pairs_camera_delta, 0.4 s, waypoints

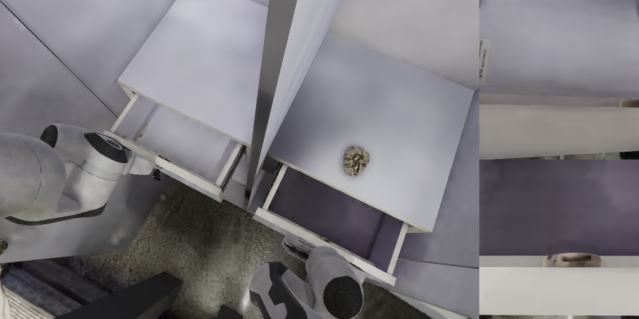R 213 254 752, 12 4 99, 89 44 -12, 77. L -319 -4 835, 30 13 94, 87 37 -33, 77. Camera 758, 0 -28 -96

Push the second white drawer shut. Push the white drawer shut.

R: position x=+28 y=-51 z=+17 rotation rx=+4.7 ry=+2.3 rz=-0.6 grip=+1 | L: position x=+28 y=-53 z=+16 rotation rx=+5.4 ry=+0.7 rz=-1.3 grip=+1
